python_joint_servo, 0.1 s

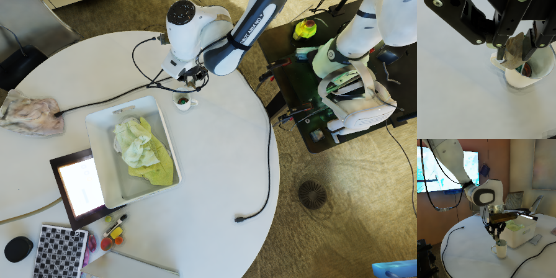R joints -19 27 9 -120 -5 149 -83, 577 -100 182, 2 1 -100, 97 -25 2, 27. Camera 631 281 949, -6 -18 -98, -95 32 0
arm.servo_j([-0.337, 0.475, 0.156, -2.103, -0.084, 2.603, -1.453])
arm.gripper.move(0.027)

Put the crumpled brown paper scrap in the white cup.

arm.servo_j([-0.324, 0.544, 0.160, -1.976, -0.133, 2.518, -1.527])
arm.gripper.move(0.000)
